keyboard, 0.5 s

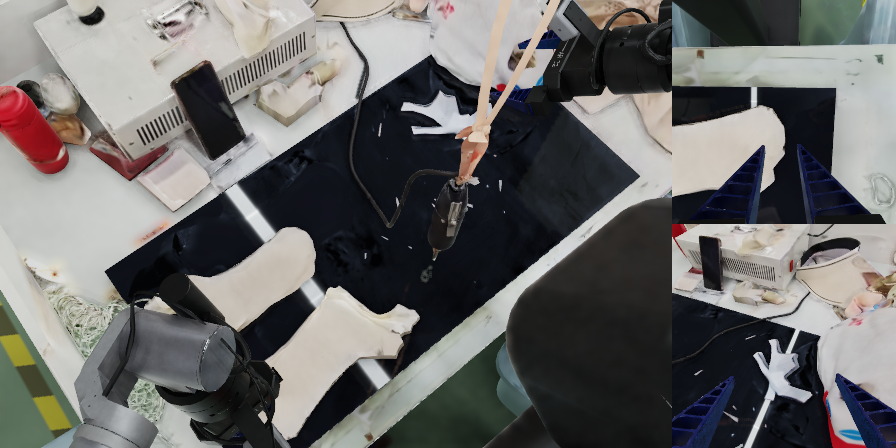R 263 794 599, -72 57 39, 49 2 87, 103. L -106 916 101, 26 95 -20, -76 8 -64, 34. Camera 963, 0 92 40, 100 0 0

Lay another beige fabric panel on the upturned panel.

L> f10 s1
